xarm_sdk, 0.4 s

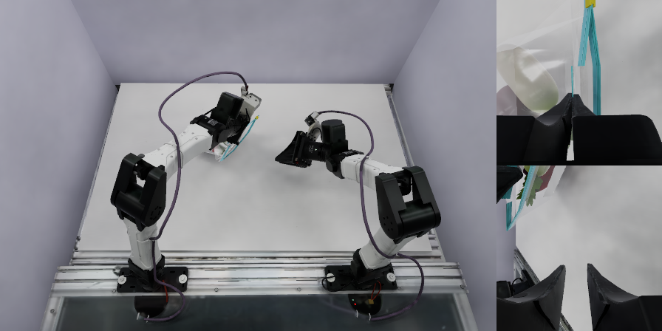R 354 -84 112, 44 76 -47, 19 -59 -78, 26. L 435 62 137, 64 -29 -71, -54 -83 -14, 1. Camera -170 29 967, 50 -1 -86, -1 -100 0
right.set_servo_cartesian([353.7, -84.4, 111.8, -121.3, -24.1, -16.0])
right.set_gripper_position(245)
left.set_servo_cartesian([435.1, 61.7, 136.8, -168.5, -43.2, -41.1])
left.set_gripper_position(14)

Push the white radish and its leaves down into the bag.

right.set_servo_cartesian([356.3, -59.3, 103.0, -111.9, -38.2, -19.6])
right.set_gripper_position(248)
left.set_servo_cartesian([429.1, 62.0, 113.5, -164.6, -42.8, -40.6])
left.set_gripper_position(0)
